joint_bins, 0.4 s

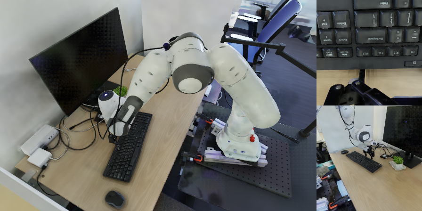R joints 26 44 -9 -109 14 152 -3, 590 170 7, -1 1 -100, -15 99 1, 84. Camera 157 602 930, 26 -61 -75, -92 -39 0

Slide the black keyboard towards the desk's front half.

126 114 129 98 133 145 129 255
